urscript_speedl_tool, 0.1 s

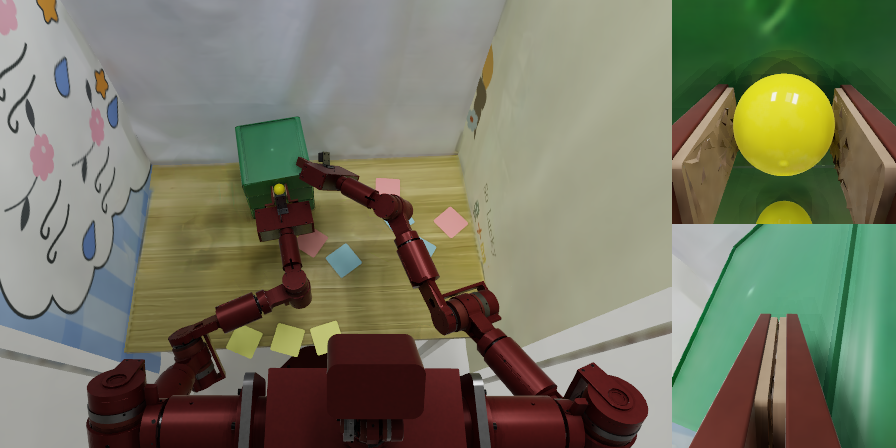R -76 1080 640, -72 34 61, 62 70 35, 0. L -137 1132 583, -19 23 95, 98 1 20, 30. Camera 1313, 1 92 40, 100 -1 0

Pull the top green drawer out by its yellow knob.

speedl(in_tool([-0.002, 0.000, -0.003, 0.00, 0.00, 0.00]), a=5) # right
rq_move(255) # right
speedl(in_tool([-0.013, 0.002, -0.054, 0.00, 0.00, 0.00]), a=5) # left
rq_move(255) # left
